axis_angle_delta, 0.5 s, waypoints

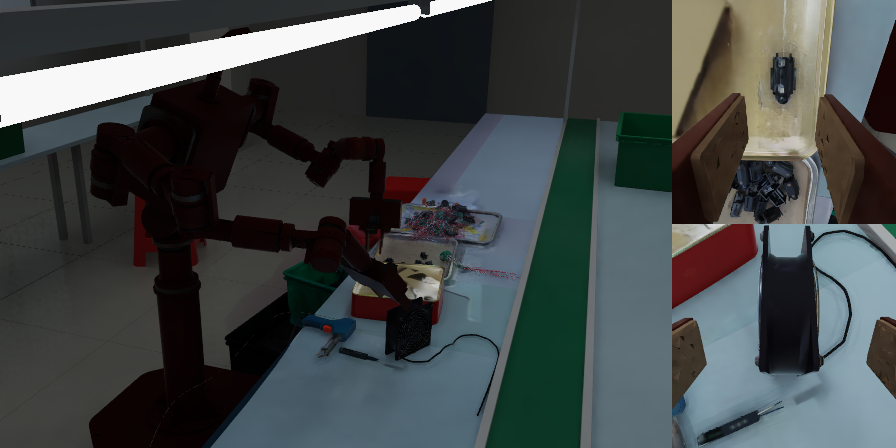R 657 -281 155, 32 56 -76, 87 -50 0, 74. L 506 64 125, 1 -13 -99, -99 -14 0, 30. Camera 1024 -1678 861, -32 88 -34, 94 34 0

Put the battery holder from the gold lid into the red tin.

right position: 0.2 -0.1 -0.1; gripper: 7.4
left position: 0.3 -1.1 -4.9; rotation: -0.95 -0.01 0.31 0.2; gripper: 3.0
